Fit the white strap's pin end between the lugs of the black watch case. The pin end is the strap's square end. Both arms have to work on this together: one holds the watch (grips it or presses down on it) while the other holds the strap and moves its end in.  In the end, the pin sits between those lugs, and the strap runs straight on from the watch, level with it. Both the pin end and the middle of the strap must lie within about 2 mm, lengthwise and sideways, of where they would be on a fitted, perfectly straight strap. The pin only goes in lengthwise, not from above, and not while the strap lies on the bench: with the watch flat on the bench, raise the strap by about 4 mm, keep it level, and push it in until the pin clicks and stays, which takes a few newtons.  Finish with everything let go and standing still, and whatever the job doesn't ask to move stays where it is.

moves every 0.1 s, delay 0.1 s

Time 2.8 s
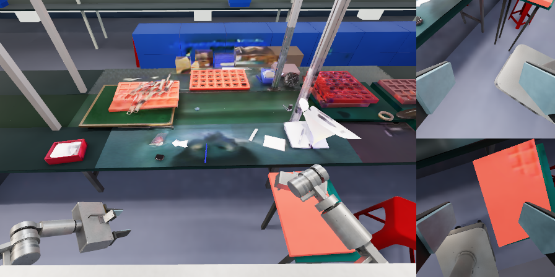C547 R584686350511594533596500471082e594631266 L423690317555576533552500415082e344609250 E500547

R495506491495503501500 L504501491499508501500
R495506492495503501500 L503501492500508502500
R494506491495503501500 L505501489500510502500
R493506490495504501500 L505501489499511501500
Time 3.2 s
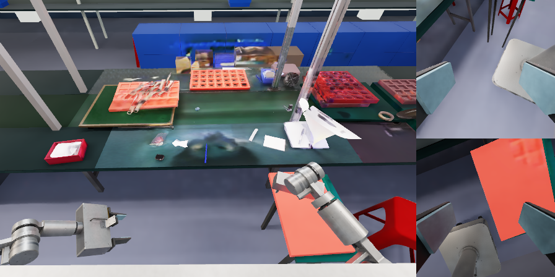C547 R582688347510596527595499467082e593630268 L426691312558578525539500408082e343606255 E500547

R494506491495503501500e502498504 L504501492499509501500e503503501
R495506491495503502500e505497505 L503501493500508501500e505509494
R497505491495503501500 L508501489500509500500
R495506491495503501500 L506501489500510501500
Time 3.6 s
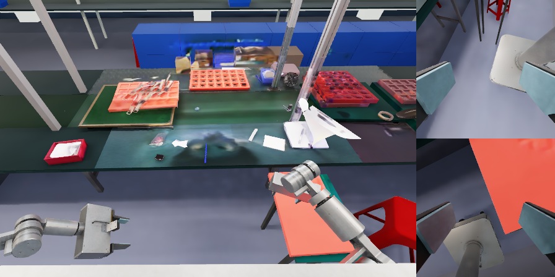C547 R579690344508598520593500463082e592629270 L428692308560579516525500403082e344606257 E500547

R495506492496503501500 L505500491499508501500
R495505492496503501500 L504501493500507501500e506509496
R495505492496503501500 L504501493500507501500e507513492
R496505493496502501500e505498504 L505501492499506501500
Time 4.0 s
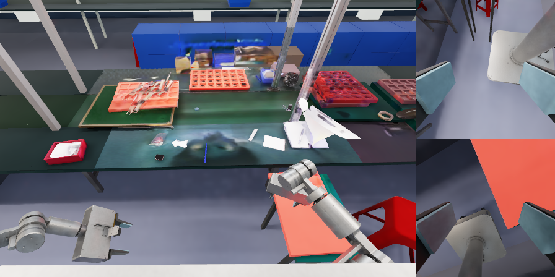C547 R576692342507599515591500460082e591628272 L429692303559580508513500401082e345607258 E500547

R497504493496502501500e507498504 L504501493500507501500
R500504494497502500500 L503501494500506500500
R498504494498502501500 L502500496500504500500e505509494
R498503494497502501500 L502500497500504501500e506511492
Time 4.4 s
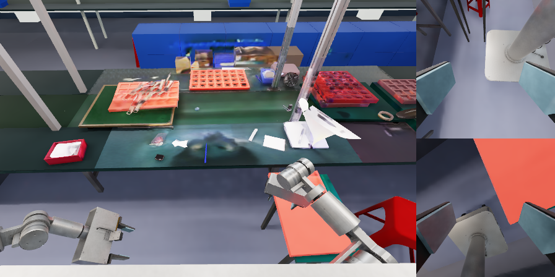C547 R574693340505599511590500457082e592628273 L431692301559581502503500400082e346609258 E500547

R499503494497502501500 L504501495500504500500
R499503495 L503500496500504500500
R499503494497501500500 L501500497500504501500
R498503494497501500500e506497504 L501501498500503501500
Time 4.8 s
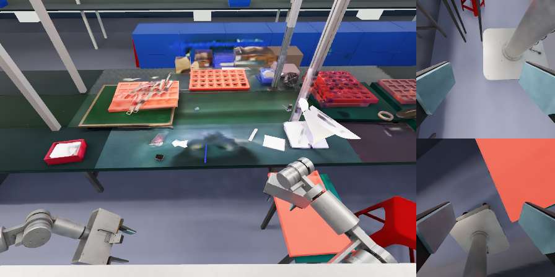C547 R573694338503600508590501456082e592627274 L432693298558581499497500400082e348612257 E500547

R499503496498502500500e508498504 L501501498500503500500e505506497
R502503496 L502500498500503500500e505507496
R500503496498501500500 L502500498500502500500
R500503496 L501500498500502500500
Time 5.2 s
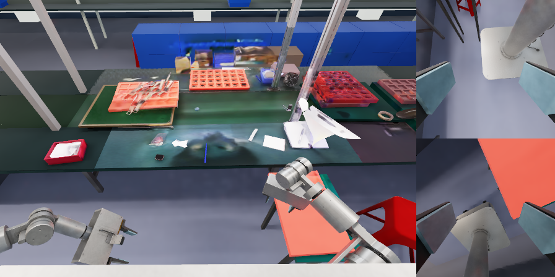C547 R572694337502600505589500454082e593627275 L433693298558581497493501400082e349613257 E500547

R501502496498501500500 L501500498500502500500
R500502496 L501501498499502500500
R500502496 L501501499499502500500
R500502495498501500500e505499502 L501500499500502501500e504505498
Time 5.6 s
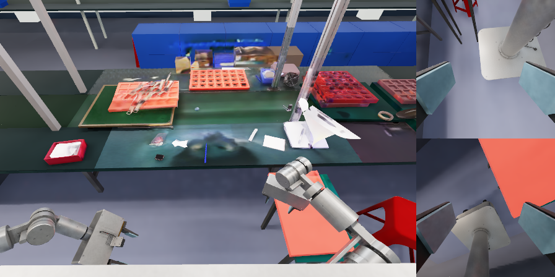C547 R571694337502600505589501454082e593626276 L433693296558581494489500401082e350614257 E500547

R500503495498502501500e506498503 L501500499500503501500e504505497
R502502497 L502500498500503500500
R500502496498501500500 L502500499500503500500
R500503496497501500500 L501500498500503500500
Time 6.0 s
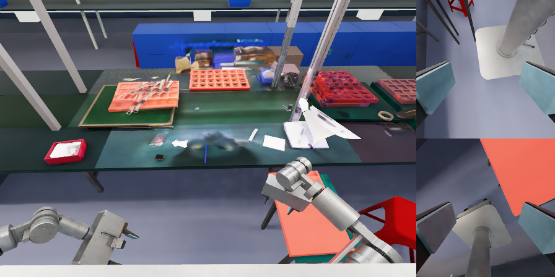C547 R570695336500600503588501452082e594626276 L434693295557582491484500401082e351615257 E500547

R501502496
R501502497
R501502497
R501501497
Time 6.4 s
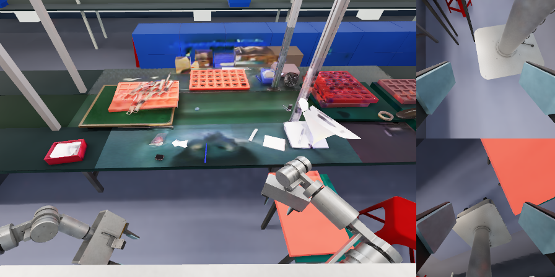C547 R570695336500600501588501452082e593626277 L434693295557582490483500401082e352615258 E500547

R502501497
R501501498
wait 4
B505500500
B510500500
B514500500
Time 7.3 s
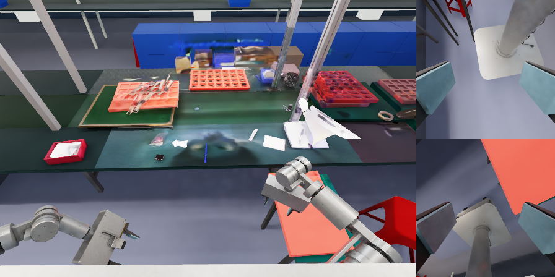C547 R570695336500600501587500452082e593626278 L434693295557582490483500401082e352615259 E500547

B518500500
B519500500
B519500500
B519500500
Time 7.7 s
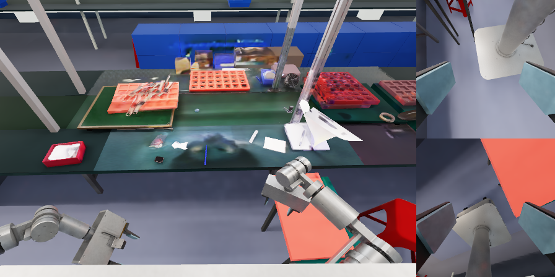C546 R571693341500600501588500453082e596623282 L436690298557582491484500401082e354612260 E500547

B519500500
B519500500
B519500500
B519500500
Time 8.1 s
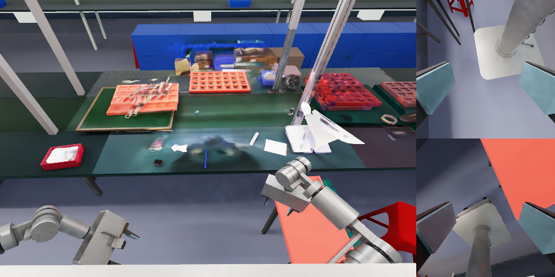C547 R569693339500600501588500452082e593624280 L434691297557582491483500401082e351613260 E500547

B518500500
B518500500
B518500500
B519500500
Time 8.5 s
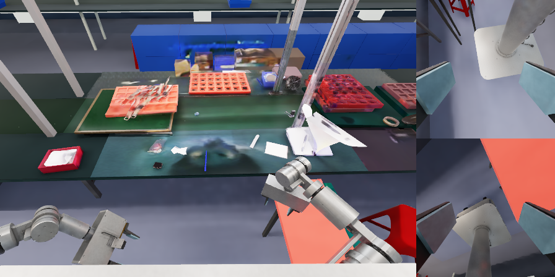C547 R569694335500600501588500452082e593624276 L433691294557582490483500401082e351613257 E500547

B519500500
B519500500
B519500500
B519500500
